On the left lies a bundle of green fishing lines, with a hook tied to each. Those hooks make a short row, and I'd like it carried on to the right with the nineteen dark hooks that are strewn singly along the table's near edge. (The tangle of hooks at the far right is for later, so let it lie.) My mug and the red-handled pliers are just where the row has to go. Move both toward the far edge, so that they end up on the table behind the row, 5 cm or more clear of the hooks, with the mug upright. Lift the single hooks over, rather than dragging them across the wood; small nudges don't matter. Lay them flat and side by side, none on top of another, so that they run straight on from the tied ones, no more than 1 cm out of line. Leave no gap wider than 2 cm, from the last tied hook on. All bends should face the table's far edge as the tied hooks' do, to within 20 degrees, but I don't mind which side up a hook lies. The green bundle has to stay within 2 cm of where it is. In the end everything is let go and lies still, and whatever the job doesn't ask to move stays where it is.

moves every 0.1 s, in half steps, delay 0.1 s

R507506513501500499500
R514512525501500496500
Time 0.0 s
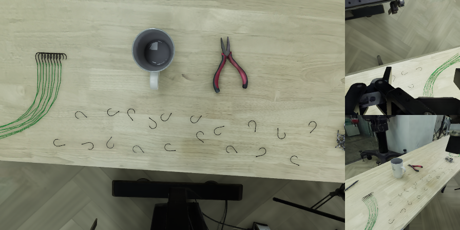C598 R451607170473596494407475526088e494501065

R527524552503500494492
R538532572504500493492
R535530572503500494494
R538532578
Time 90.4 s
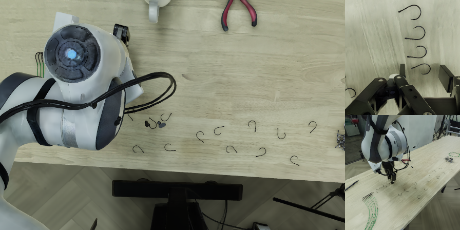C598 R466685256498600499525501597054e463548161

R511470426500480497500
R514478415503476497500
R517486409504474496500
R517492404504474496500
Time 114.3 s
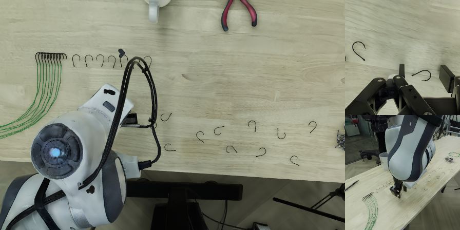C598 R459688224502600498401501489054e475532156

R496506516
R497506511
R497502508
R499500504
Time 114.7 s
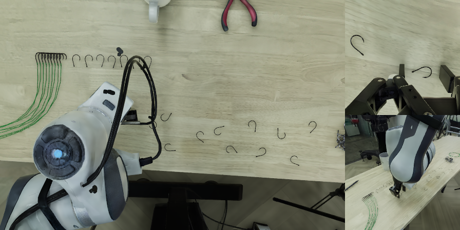C598 R459689225501600500401501487054e476533157

hold
hold
hold
hold
R501500499500500500460
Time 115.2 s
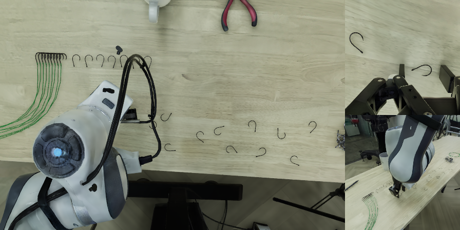C598 R459688226501600500401501487054e476533157

R501500499500500500460
R501500499500500500460
R501500499500500500460
R503494497500500500468
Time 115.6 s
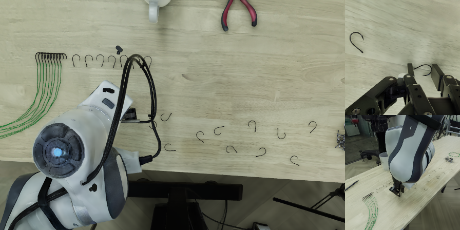C598 R459688226501600500401501487028e476533157

R501494496499500501472
R501494496499500501472
R501494496497500500472
R501494496
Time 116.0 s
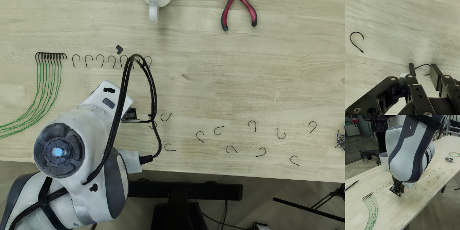C598 R459688226501600500401501487028e476533157

R501494496
R501494496
R501494496
R501494496
R501494496
R500496497
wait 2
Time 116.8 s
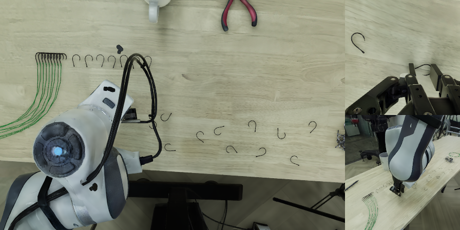C598 R459688226501600499401501487028e476533157

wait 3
R500496500
R500490500
R501482501503516500490
R503474503503532500490
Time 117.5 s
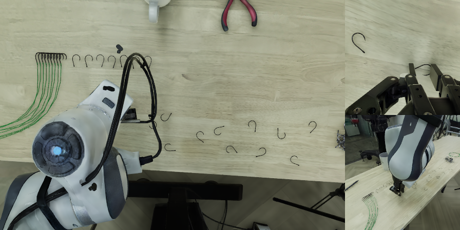C598 R459687226501600499401501488028e476532156

R511472508500548500490
R520470511499554499490
R530474521500558497490
R533478530501558499490
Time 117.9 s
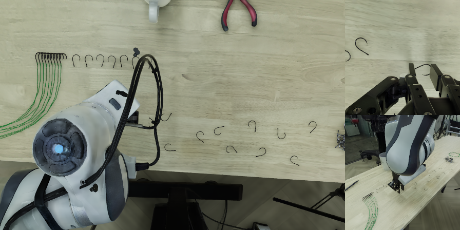C598 R462683228500600499401500511028e476530155

R537486540501558499490
R540492545501558499490
R544498549500560497490
R544504552500560497490
